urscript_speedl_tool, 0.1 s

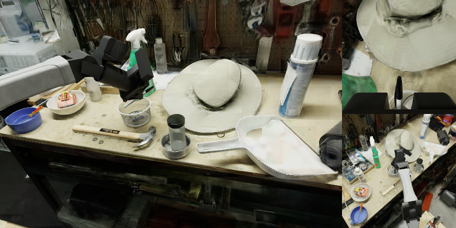R -138 378 641, 54 65 54, 23 50 -83, 6. Camera 468, -4 58 81, 100 8 0

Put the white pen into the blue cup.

speedl(in_tool([0.086, -0.111, -0.171, 0.26, 0.24, -0.07]), a=5)
rq_move(255)
